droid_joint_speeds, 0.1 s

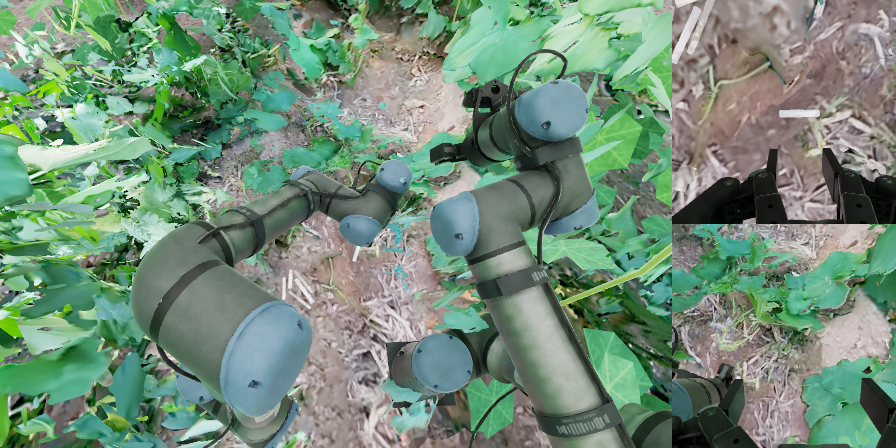R joints -71 -55 -112 -76 83 15, 378 -297 462, 47 2 -88, 2 -100 -1, 88. L joints -125 -102 -111 -60 97 254, 358 -128 151, 4 11 -99, 94 -34 0, 37. Camera -90 -13 1038, 48 -3 -87, -4 -100 1

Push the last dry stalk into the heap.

[0.00, 0.00, 0.00, 0.00, 0.00, 0.00, 0.00, 0.00, -0.10, -0.06, 0.19, -0.03, 0.00, 0.58]
